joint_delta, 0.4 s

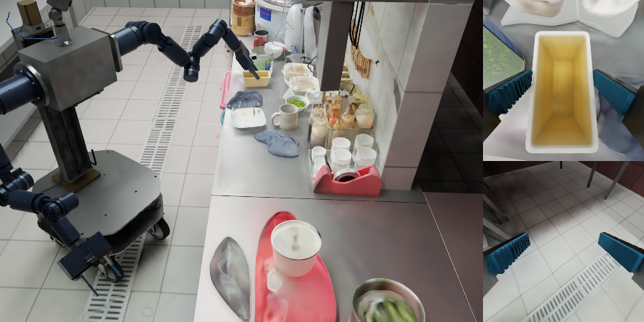R joints 112 -89 74 78 -10 -52 -158, 641 -440 -144, 75 -4 -66, -4 -100 2, 92. L joints -100 -51 71 -122 -23 109 -34, 462 750 71, 45 35 -82, 63 -78 1, 72. Torso joints 437. Base. Head 41 31. Camera 1510 -896 1108, -44 63 -64, 82 57 0

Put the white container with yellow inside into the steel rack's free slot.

L407553525504446577479490 B500500500
